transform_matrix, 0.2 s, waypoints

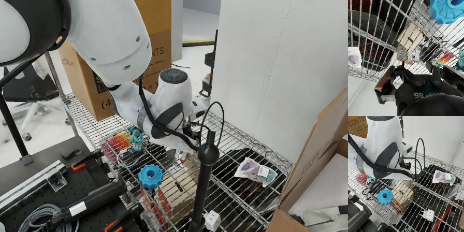R 613 15 50, 21 15 -97, -58 81 0, 71. Camera 253 -435 626, 47 64 -61, 81 -59 0
matrix: -0.785 -0.584 0.205 0.613 -0.564 0.812 0.153 0.015 -0.256 0.005 -0.967 0.050; gripper: 0.071

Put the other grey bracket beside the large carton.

matrix: -0.786 -0.584 0.203 0.613 -0.562 0.812 0.158 0.014 -0.257 0.010 -0.966 0.048; gripper: 0.072
